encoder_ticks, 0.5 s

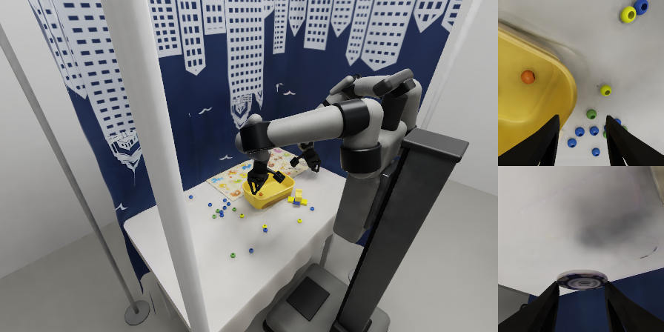R joints -81 29 -110 -81 76 67 -13, 304 -267 65, -30 -31 -90, 75 -66 -3, 39. L joints -75 44 -90 -104 -26 -11 -74, 363 129 113, -4 24 -97, -35 91 24, 40. Camera -187 735 772, 59 -60 -55, -72 -70 0
1132,2380,793,1129,2910,2805,1899,39,1199,2549,1026,868,1755,1926,1210,40

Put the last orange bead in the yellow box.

1105,2365,822,1101,2939,2815,1904,29,1177,2689,967,765,1723,2016,1229,41
